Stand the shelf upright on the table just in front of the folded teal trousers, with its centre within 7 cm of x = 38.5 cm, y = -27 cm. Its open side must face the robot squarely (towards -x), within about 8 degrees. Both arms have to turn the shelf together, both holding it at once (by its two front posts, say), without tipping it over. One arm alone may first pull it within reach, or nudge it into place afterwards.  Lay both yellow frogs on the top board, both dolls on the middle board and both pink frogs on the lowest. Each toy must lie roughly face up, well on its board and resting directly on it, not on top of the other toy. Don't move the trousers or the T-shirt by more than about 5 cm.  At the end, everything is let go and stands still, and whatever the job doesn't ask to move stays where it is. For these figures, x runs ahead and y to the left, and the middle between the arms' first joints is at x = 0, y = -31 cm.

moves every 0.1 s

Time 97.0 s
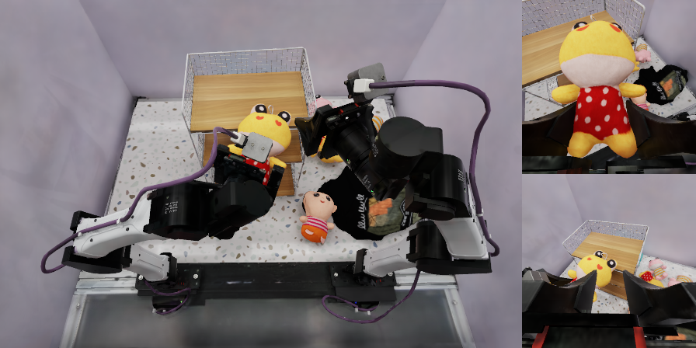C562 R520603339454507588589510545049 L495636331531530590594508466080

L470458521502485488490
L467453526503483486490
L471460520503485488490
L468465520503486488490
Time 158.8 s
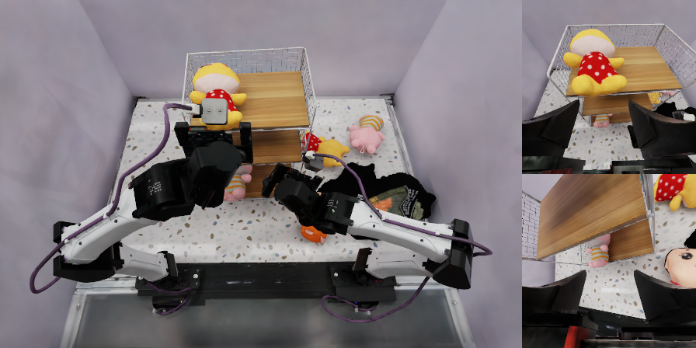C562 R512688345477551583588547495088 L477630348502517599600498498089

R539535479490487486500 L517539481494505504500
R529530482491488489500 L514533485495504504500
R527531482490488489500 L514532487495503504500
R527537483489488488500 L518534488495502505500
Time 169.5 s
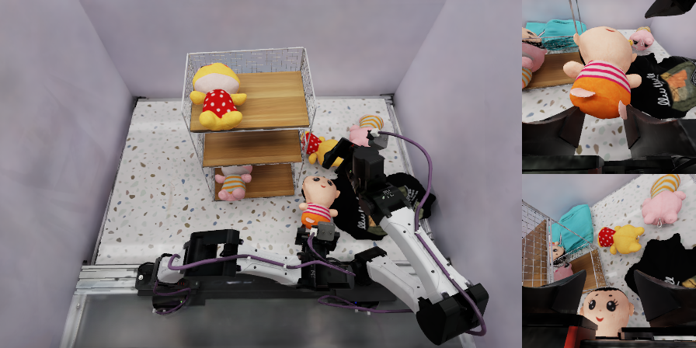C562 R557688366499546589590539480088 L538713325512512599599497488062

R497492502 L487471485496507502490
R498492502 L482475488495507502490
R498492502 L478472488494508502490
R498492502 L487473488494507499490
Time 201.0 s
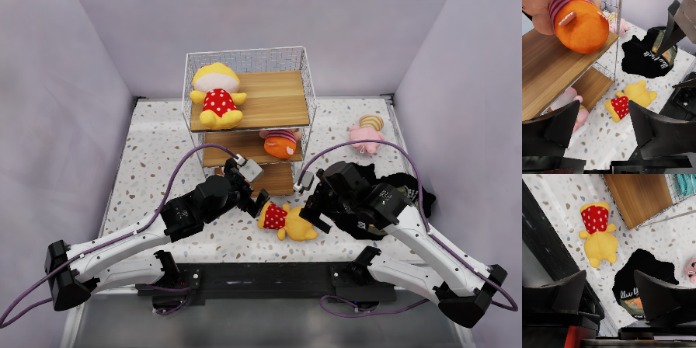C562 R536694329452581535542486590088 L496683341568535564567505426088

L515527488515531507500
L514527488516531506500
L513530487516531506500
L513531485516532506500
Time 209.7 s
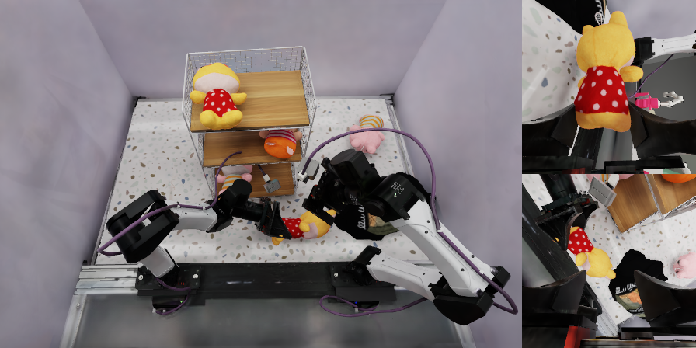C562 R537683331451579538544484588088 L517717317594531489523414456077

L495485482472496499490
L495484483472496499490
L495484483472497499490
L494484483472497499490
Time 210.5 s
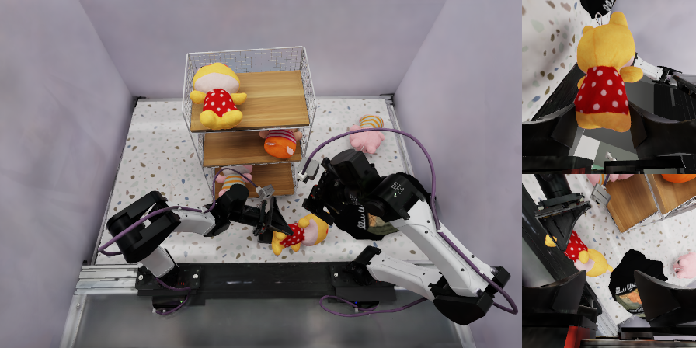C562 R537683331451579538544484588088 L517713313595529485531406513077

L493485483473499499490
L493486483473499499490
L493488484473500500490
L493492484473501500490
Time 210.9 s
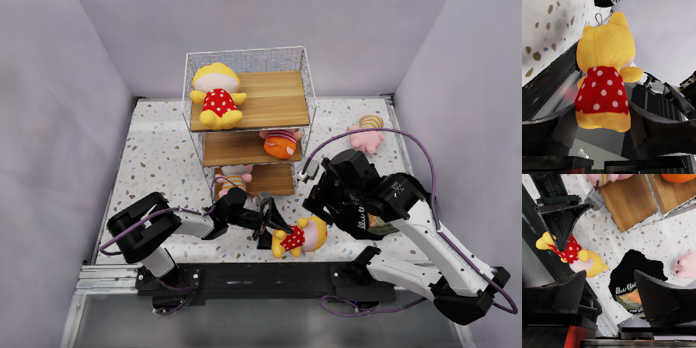C562 R537683331451579538544484588088 L517711311595527483531412536077

L493500484476501500490
L493508484478502500490
L493512486486502500490
L494509489493503497490
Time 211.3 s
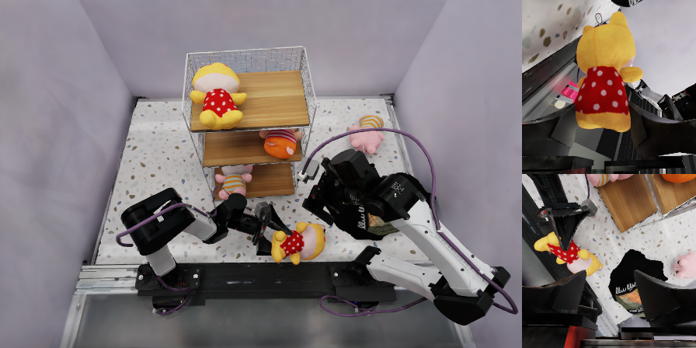C562 R537683331451579538544484588088 L516715308594526479533425557077

L494505491499503495490
L494503491501503495490
L493501491502503495490
L493501491502504496490
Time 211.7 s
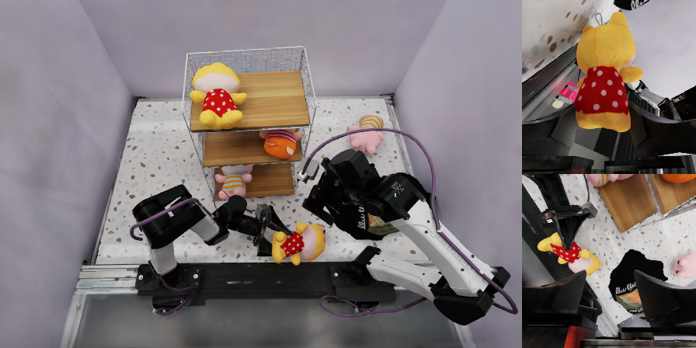C562 R537683331451579538544484588088 L517717309595524479532426559077

L493503491502504496490
L492506490501504497490
L492506491501503497490
L492504491501503498490
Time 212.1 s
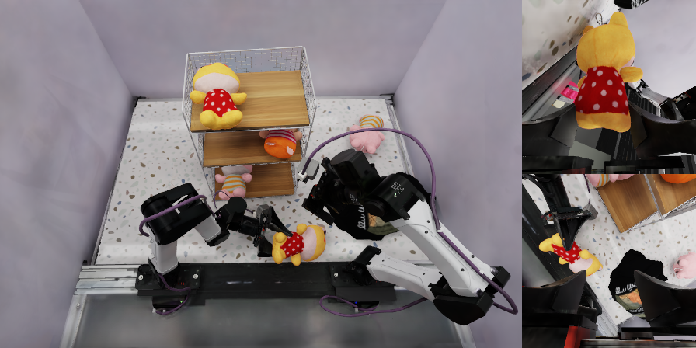C562 R537683332451578538544484588088 L517719308595522478531424558077

L492502491
L492501491
L492502491
L492502491
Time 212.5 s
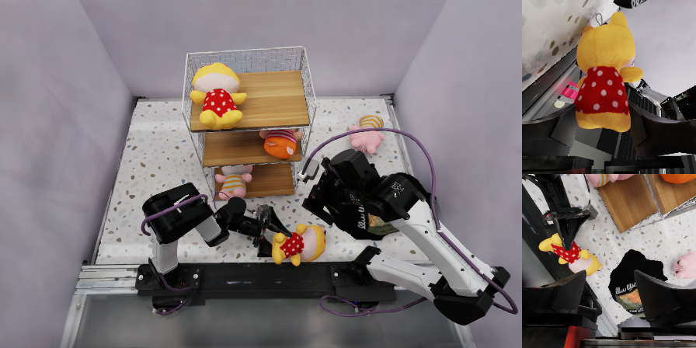C562 R537683332451578538544484588088 L517719308595522478530424557077

L493501492
L495501494
L497501496
L498501498
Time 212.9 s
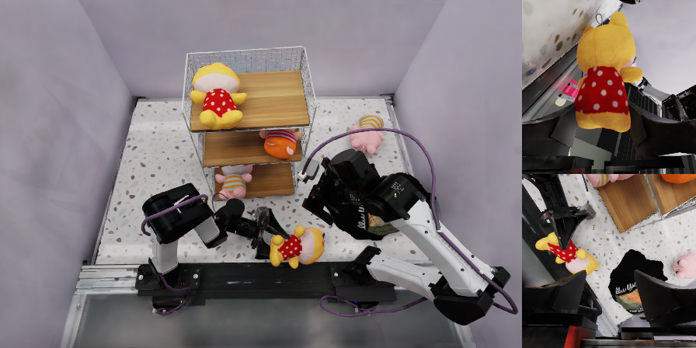C562 R537683332451578538544484588088 L515719306595521476531424557077

hold
hold
hold
hold
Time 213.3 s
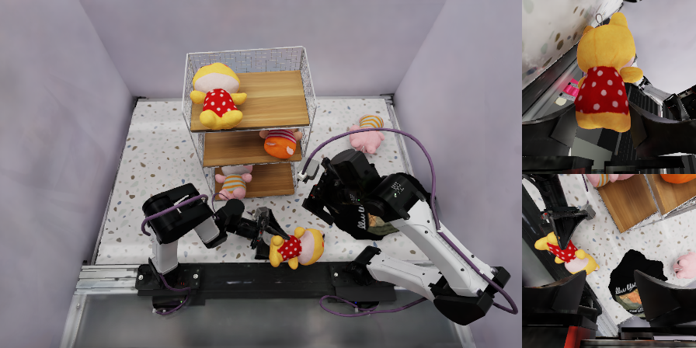C562 R537683332451578538544484588088 L515719306595521476532424557077

hold
L500500501500499500514
L500500501500499500513
L500500501500499500512
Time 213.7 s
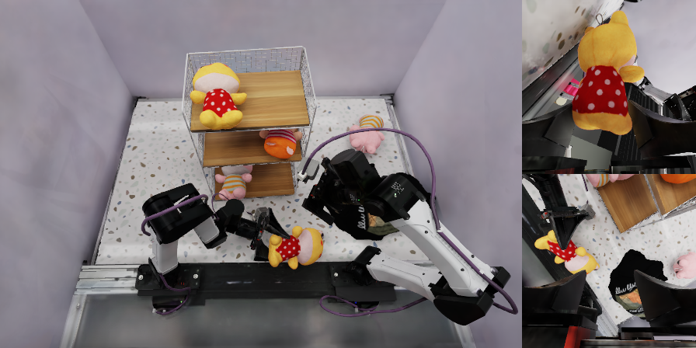C562 R537683332451578538544484588088 L515720306595522476532424557088

hold
L501499502
L501499502
L501499502
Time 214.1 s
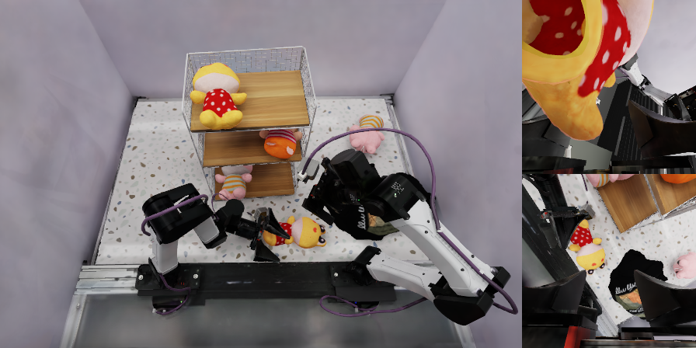C562 R537683332451578538544484588088 L515720306595522476532424557088

L490495505
L478492508
L467489510
L465487510
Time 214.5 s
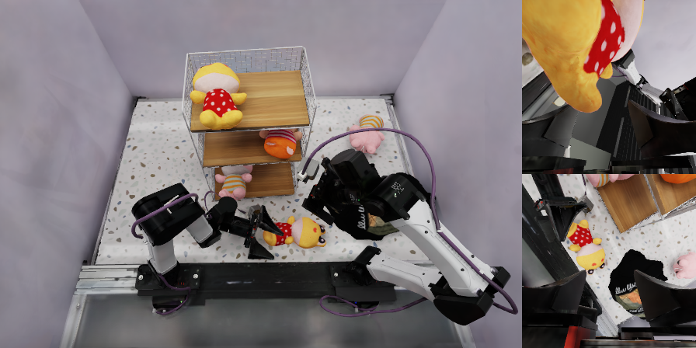C562 R537683332451578538544484588088 L509718309595521479530424558088

L469489506
L474494500499504501500
L477498498498505501500
L480499497498504502500
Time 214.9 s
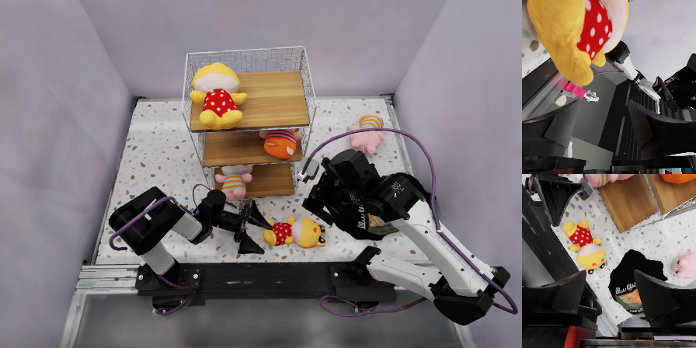C562 R537683332451578538544484588088 L502714311596521479529423556088

L483500497498504501500
L485500496498503501500
L486499497498503501500
L486499497498503501500
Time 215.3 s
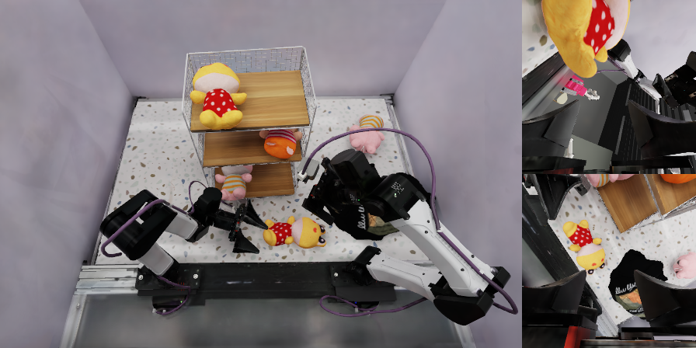C562 R537683332451578538544484588088 L498714311595522478530423557088

L487498498498503500500
L489498498498503500500
L492499497498502500500
L495499497
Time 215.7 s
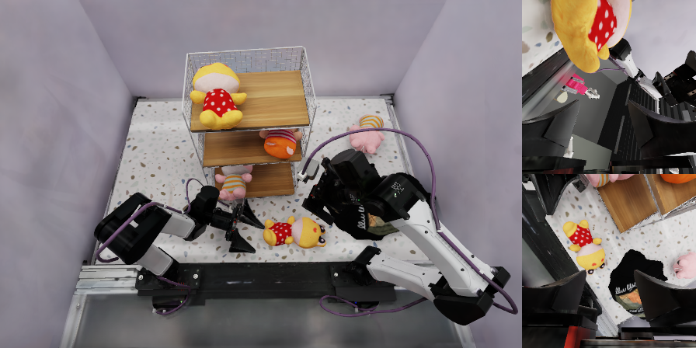C562 R537683332451578538544484588088 L496714311595522477531424557088

L496498498
L496499498
L496499498
L497499498
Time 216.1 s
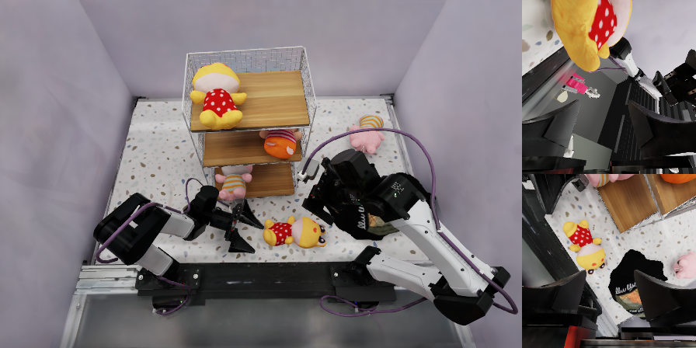C562 R537683332451578538544484588088 L495714311595522477531424557088

L498499498
hold
hold
hold
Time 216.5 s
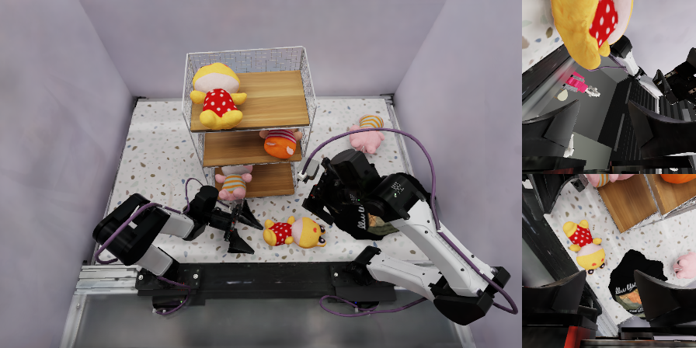C562 R537683332451578538544484588088 L495714311595521476532424557088

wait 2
L501498496506502498500
L501496491512503497500
L502494485518505495500
L503494482522506494500
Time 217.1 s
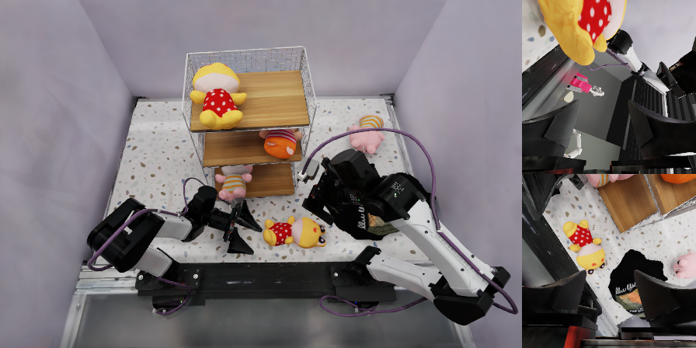C562 R537683332451578538544484588088 L495712309595520476530419550088

L507495482524507494500
L509498485525506494500
L511498490526505495500
L513497494527504495500
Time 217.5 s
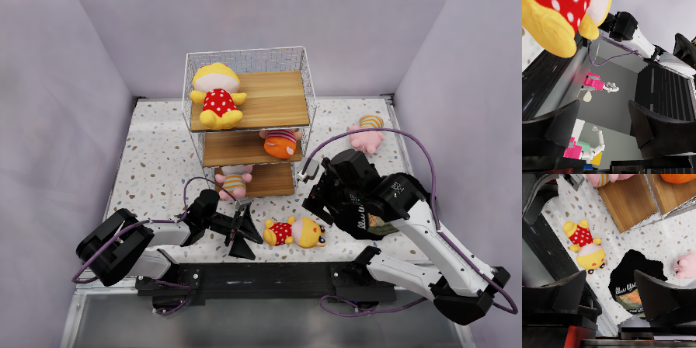C562 R537683332451578538544484588088 L496709302594520471527407525088

L516495499528504495500
L519492504530504494500
L521491509531503494500
L521492511531503494500
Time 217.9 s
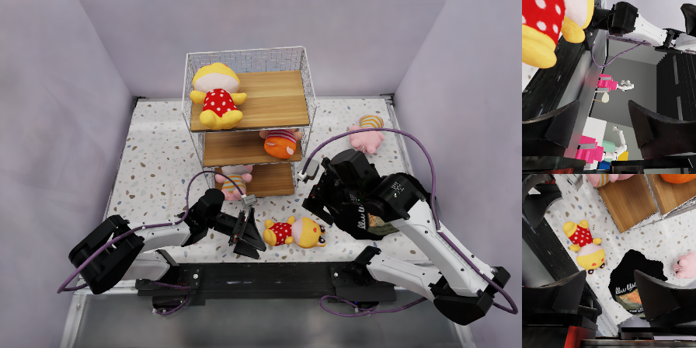C562 R537683332451578538544484588088 L499708301593522470523403499088

L520494512531503494500
L521494514531503494500
L520495515532503495500
L520496516532503495500
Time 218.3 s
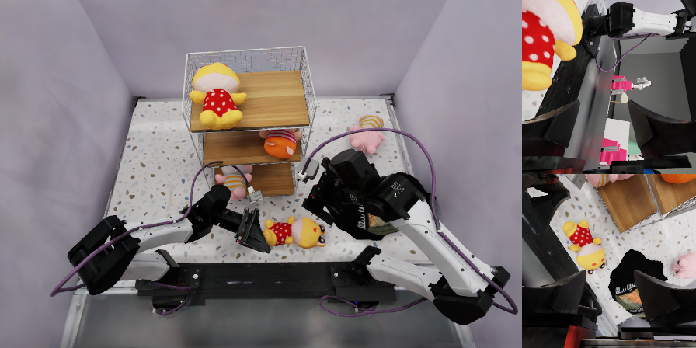C562 R537683332451578538544484588088 L502707303592526472518406472088

L519497517532503495500
L518498518532503496500
L518499520532503496500
L518500521532503497500
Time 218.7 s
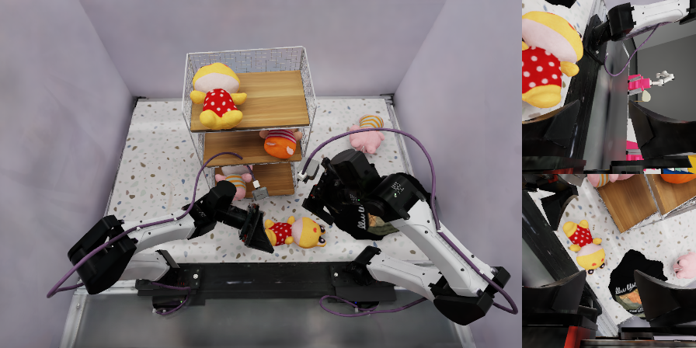C562 R537683332451578538544484588088 L505707306592530475513416447088

L518502522532504497500
L517504523532504498500
L517505524532505498500
L516505525532505498500
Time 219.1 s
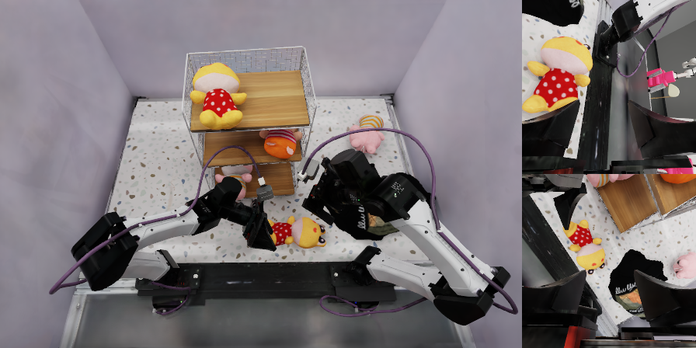C562 R537683332451578538544484588088 L507709310591534478509431428088

L516506525532505498500
L516506526533505498500
L516508526533506499500
L516508527532506499500
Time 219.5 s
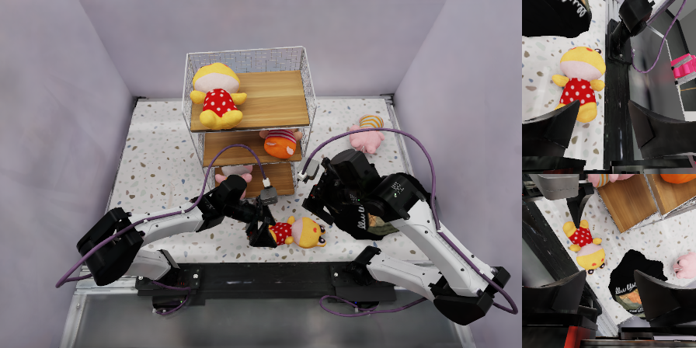C562 R537683332451578538544484588088 L509713316590540483502455410088

L515504522525504499500
L514505518520503499500
L514504515516502499500
L515504514514502498500
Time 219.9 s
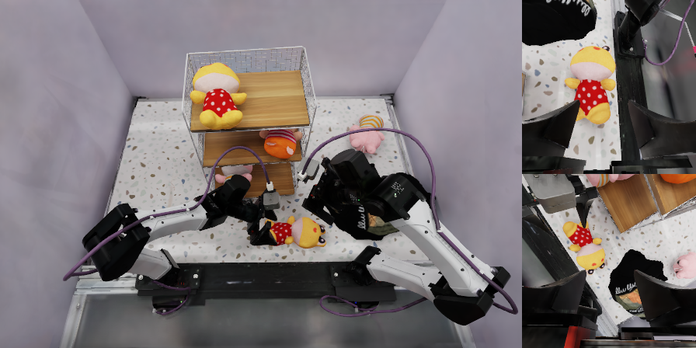C562 R537683332451578538544484588088 L510717319589544485499470405088

L515502514512501498500
L516500513512501497500
L516499513512501497500
L516500512512501497500
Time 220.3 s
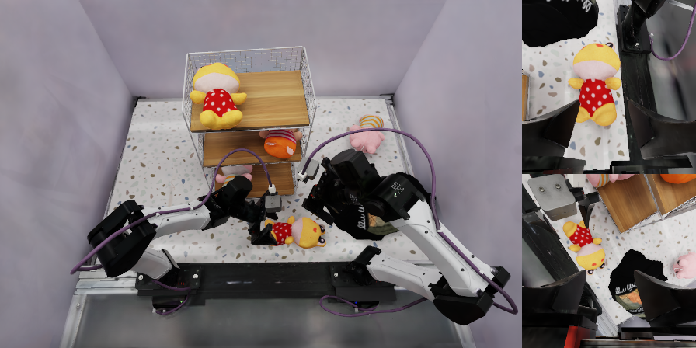C562 R537683332451578538544484588088 L510720321588545486497476403088

L515499512510501497500
L514497510508500497500
L514494509507499497500
L513493508506499497500
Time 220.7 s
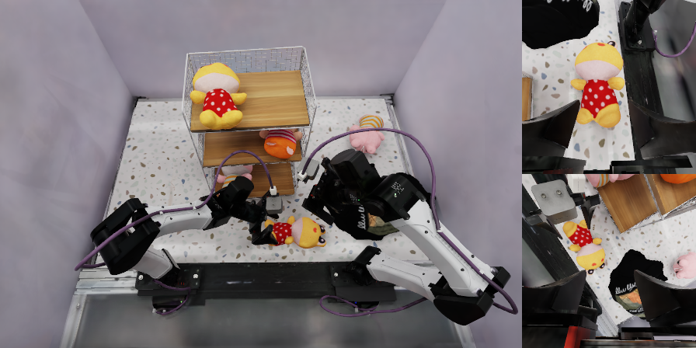C562 R537683332451578538544484588088 L511721321588546486495480402088

L513493508505499497500
L512493508505499497500
L511493507504499497500
L509493506503499498500
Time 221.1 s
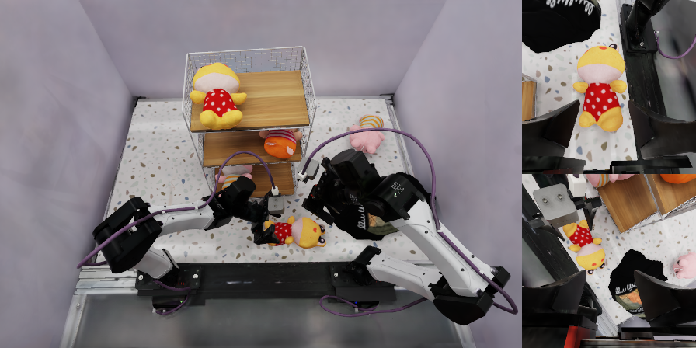C562 R537683332451578538544484588088 L513721322588545488495483402088

L506494505
L503497502
hold
L499502499
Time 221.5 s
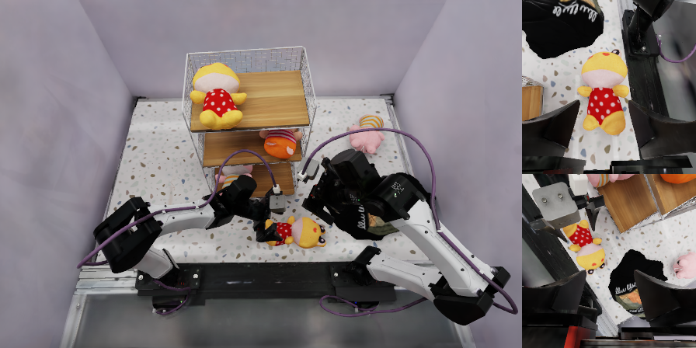C562 R537683332451578538544484588088 L514720324589544490496485401088

L499502498
L499501499
L499501499
L499501499
L499501499
L499501499
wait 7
L503509499496501502500
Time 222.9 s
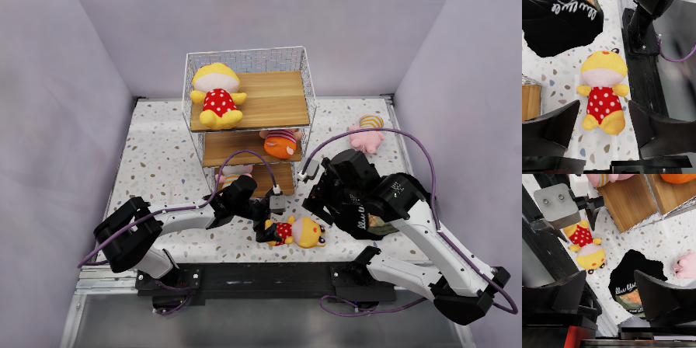C562 R537683332451578538544484588088 L514720324589545489496484401088

L506518498493503505500
L507526496493503505500
L506526493495502504500
L504522491497502501500
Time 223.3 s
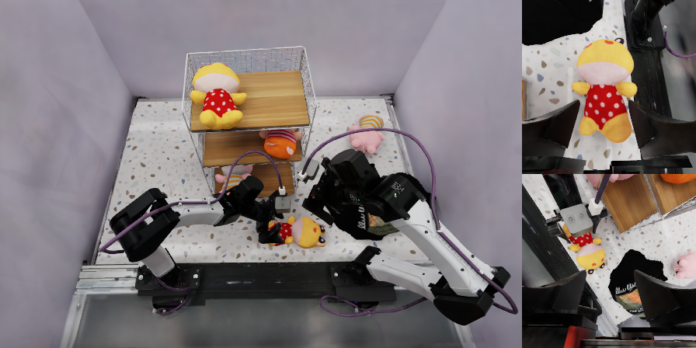C562 R537683332451578538544484588088 L516728323585550485496477403088

L505511493
L503510495
L501510495
L500512493
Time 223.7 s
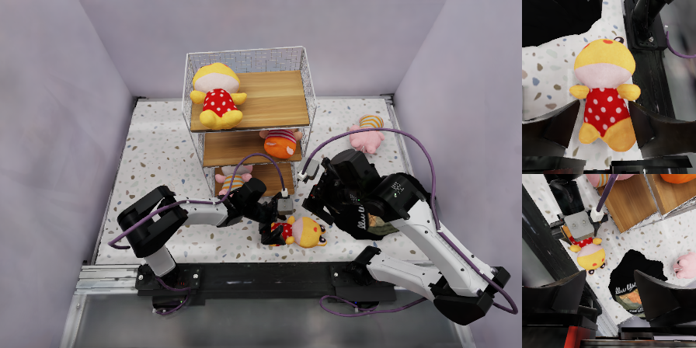C562 R537683332451578538544484588088 L518730323586549484495478403088

L499515492
L497514492
L496515492
L495516492
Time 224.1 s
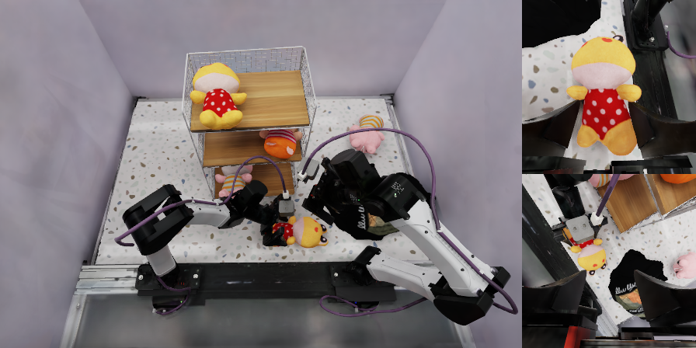C562 R537683332451578538544484588088 L519732322587547484494478403088

L494515492
L493515493
L493513494
L493511495500499501460
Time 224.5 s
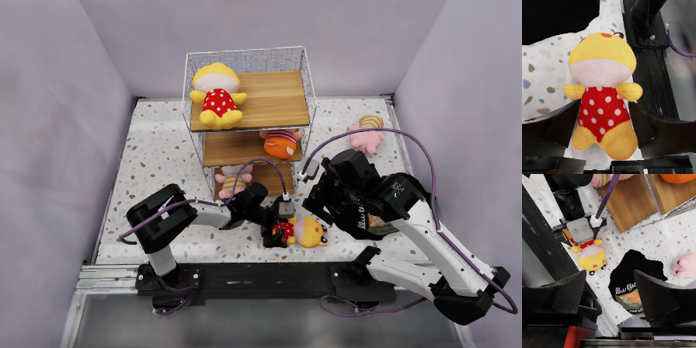C562 R537683332451578538544484588088 L519734322587547483494477403083

L493510495500499501460
L493509495500499501460
L493509495500499501460
L493508495500499501460
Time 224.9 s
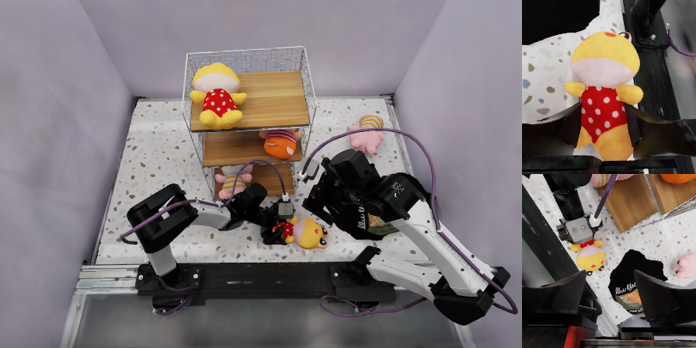C562 R537683332451578538544484588088 L519734322587547484493478403066

L494508495500499502460
L495506496
L495506497499499503490
L495506497498500503490
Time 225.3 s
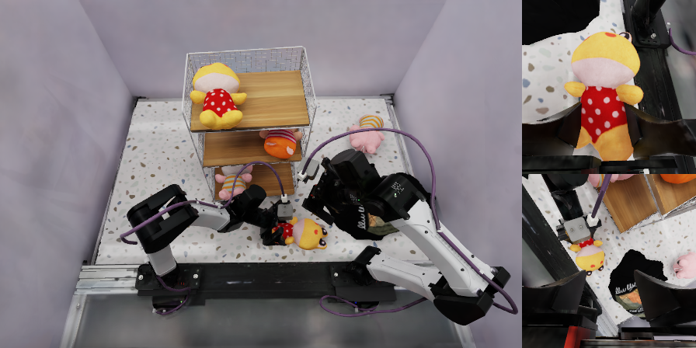C562 R537683332451578538544484588088 L519735321587546485494479402066

L495505497498500503490
L495505497498500503490
L495505497498500503490
L495505497498500503490
L495505497498500503490
L495505497498500503490
L495505497498500503490
L496505497498500503490
L496505498
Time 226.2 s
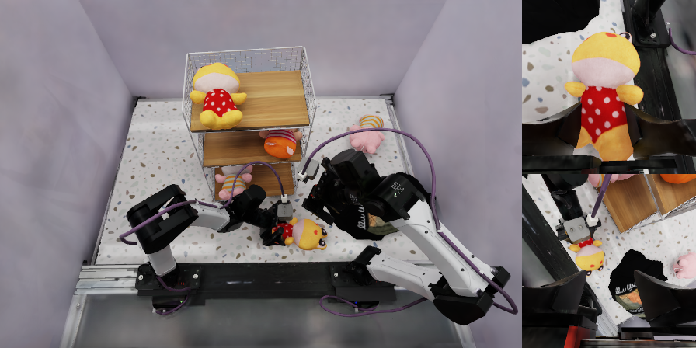C562 R537683332451578538544484588088 L519735321587546485494479402066

L497504498
R510501511502503500500 L497491498
R521502522505507500500 L497478498
R520502522505507500500 L498477499
R520503522505505501500 L504464504503498499490
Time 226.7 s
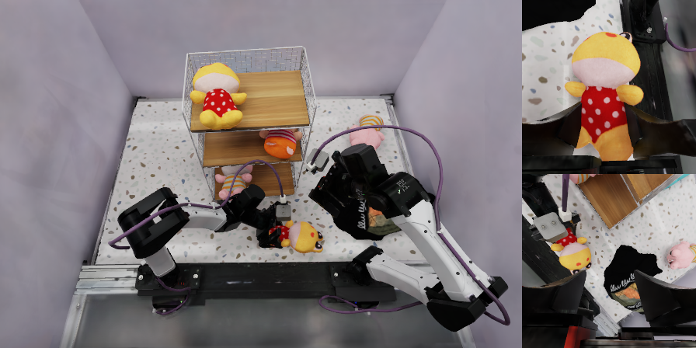C562 R544683338456577546553480583088 L515734318584552483496474403066

R518503523504504501500 L512452509507496496490
R522504528504505501500 L517440513509494494490
R522506533502506501500 L524429518513491491490
R510506523 L526437520513493488490
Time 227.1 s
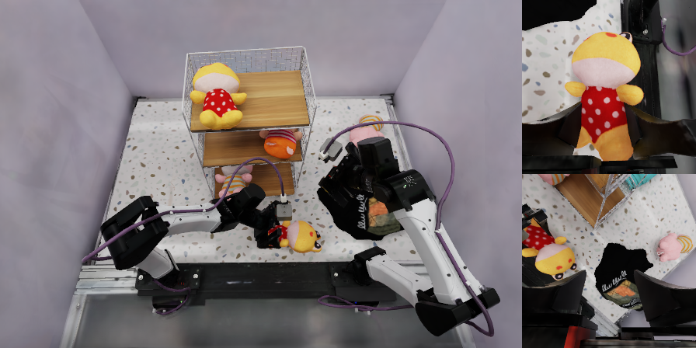C562 R553683346462575554562477575088 L514726317582557488502477403066

R507507526499500502500 L527435521515490488490
R507507527498500503500 L527437521516489488490
R507508536497501504500 L529427521518487486490
R504501528499500504500 L529430522517490484490
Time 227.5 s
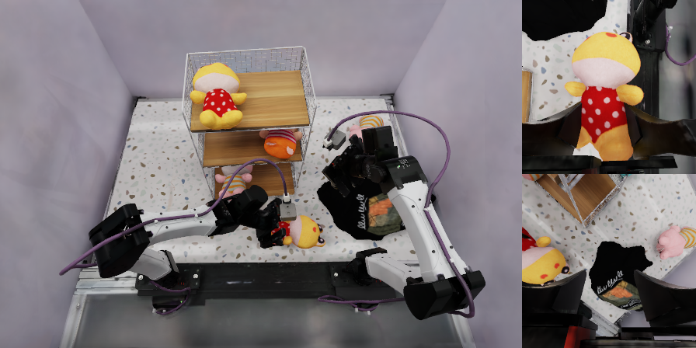C562 R557688355465579550566482573088 L515719318581559500509486401066

R498498532500498505500 L529425523517488483490
R497495533502497506500 L528425522517487483490
R496493527503498505500 L527433519514490484490
R498499531503498504500 L527423517516489481490
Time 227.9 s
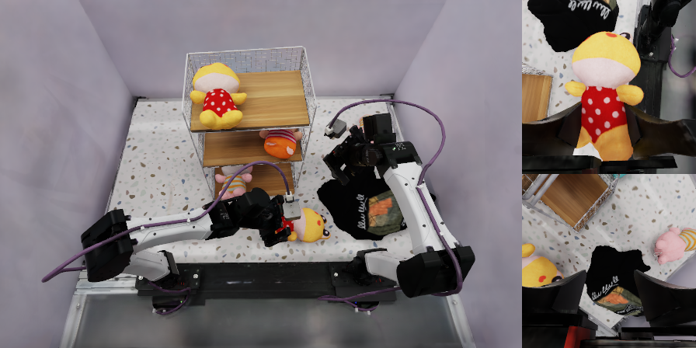C562 R558691363464580549567486573088 L517711319581558512517496402066

R495496520503497504500 L524431518513491482490
R495498528504496504500 L525422515514490481490
R495496522504497504500 L524428514512492481490
R496498529505497503500 L525419514514490479490
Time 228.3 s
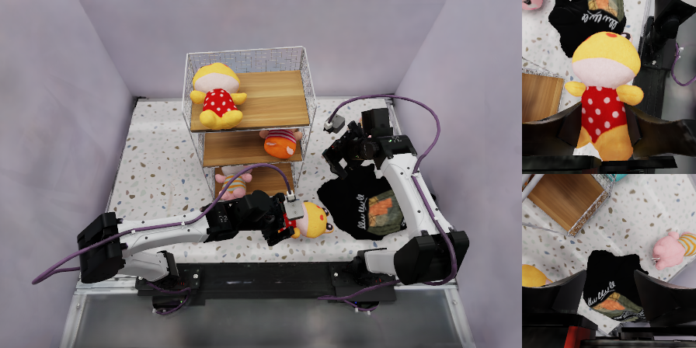C562 R558693369463579548567487573088 L518705320581555521524503403066

R496496522504497503500 L523427514512492480490
R496493517504497503500 L522433513510493481490
R495491510504497503500 L521425512511492480490
R494489506504497503500 L520430511510493480490
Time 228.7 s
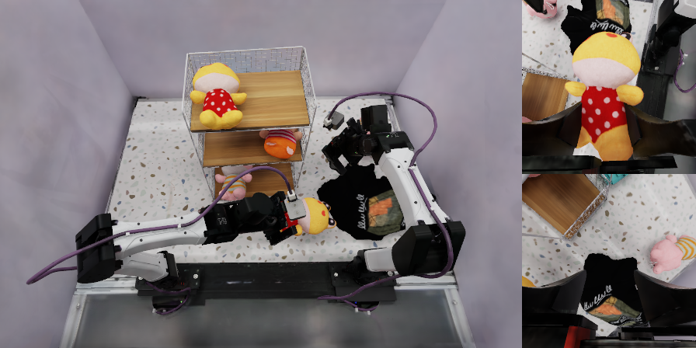C562 R559695373462579549566486574088 L519700321580553528529508405066

R494489505504497503500 L521431510509495480490
R495489504503497503500 L520422510511493478490
R495491504503498502500 L519427511509494479490
R497494502 L520430509509495480490
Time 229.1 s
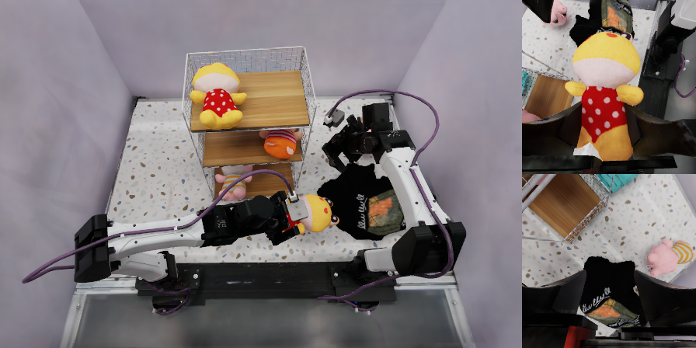C562 R557692374460576550565485574088 L520695320580550534532512406065

L519421509510493478490
L518427509509493479490
L518430508508495479490
L516433509507495479490
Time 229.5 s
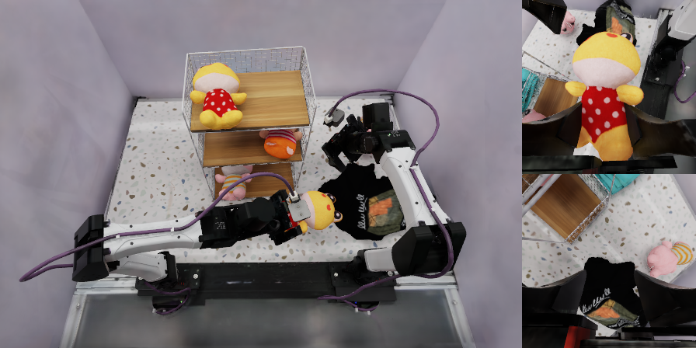C562 R557692374459576550565486575088 L520690320580547538535516408065

L514423509509493479490
L515424508508494479490
L516426507507495479490
L513420507509493478490
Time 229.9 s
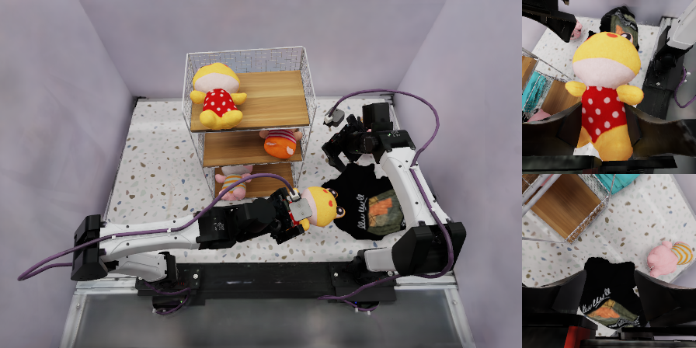C562 R557692374459576550565486575088 L521685321579544543538519410065

L512428507508493480490
L512416505510491478490
L511422507508493478490
L510426508507493479490
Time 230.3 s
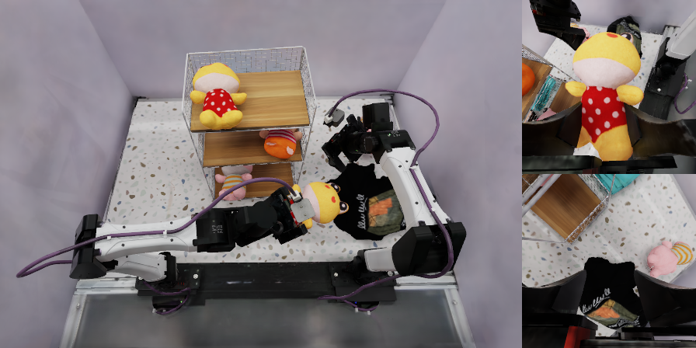C562 R557692374459576550565486575088 L522678320578539548543522412065

L507421509508491479490
L507426508507492480490
L506415507509490479490
L506426508507492480490
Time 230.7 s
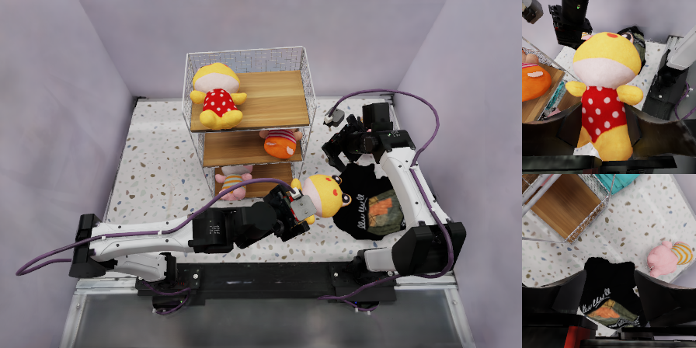C562 R557692374459576550565486575088 L522670320577534554548525416065

L504420508509490480490
L504428508508491481490
L501421510509488482490
L499416513510486482490
